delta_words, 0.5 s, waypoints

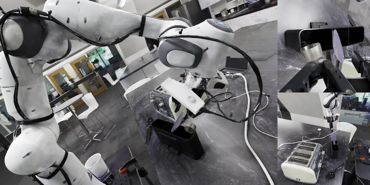R 18 329 529, -49 77 41, -38 -61 69, 43. Camera 522, -16 30 94, 88 47 0

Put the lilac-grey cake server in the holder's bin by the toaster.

R left 9 down 10 away 7 tipright 1 close 1
